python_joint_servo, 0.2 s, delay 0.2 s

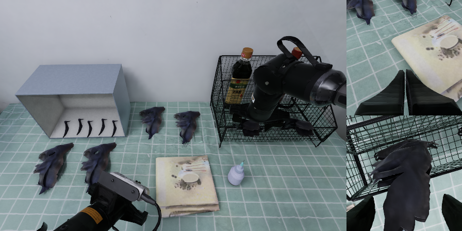R joints 20 102 -81 -17 65 43, 377 -203 152, 22 -16 -96, -27 -96 9, 71. L joints -55 72 -9 -42 -29 20, 219 126 102, 71 -38 -59, -47 -88 1, 0. Camera 26 38 561, 69 -2 -72, -2 -100 1
right.servo_j([0.347, 1.784, -1.418, -0.292, 1.128, 0.754])
right.gripper.move(0.071)
left.servo_j([-0.961, 1.263, -0.158, -0.736, -0.509, 0.350])
left.gripper.move(0.000)

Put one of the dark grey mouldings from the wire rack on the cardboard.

right.servo_j([0.341, 1.781, -1.399, -0.277, 1.104, 0.743])
right.gripper.move(0.070)
